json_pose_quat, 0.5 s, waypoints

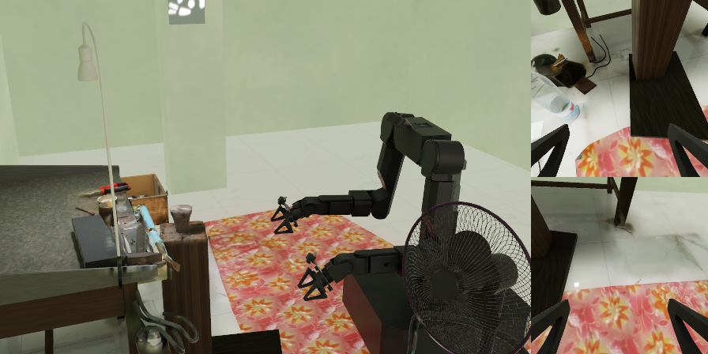R 614 -269 -246, 84 -9 -53, -3 -99 13, 99. L 605 251 -261, 84 4 -55, -2 -99 -11, 99. Base. Camera 1016 1939 798, -15 -93 -34, -99 16 0
{"right": {"position": [0.614, -0.269, -0.246], "rotation": [0.064, 0.876, 0.019, 0.478], "gripper": 0.099}, "left": {"position": [0.605, 0.251, -0.261], "rotation": [0.044, -0.878, 0.038, -0.475], "gripper": 0.099}, "base": [0.000, 0.000, 0.000]}

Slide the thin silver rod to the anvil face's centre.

{"base": [0.025, 0.004, -0.015]}
